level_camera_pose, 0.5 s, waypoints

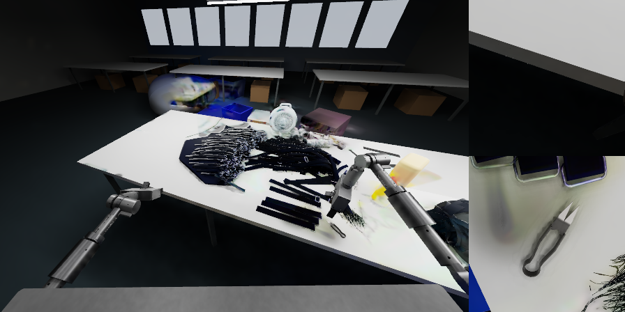R 469 672 456, -1 100 0, 55 1 84, 78. L -451 693 588, 0 67 75, 100 0 0, 78. Base. Camera 801, 0 61 79, 100 0 0
R617668364499600500555501584078 L387673397500567575600500500078 B500500500

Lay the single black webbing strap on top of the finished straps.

B526500514
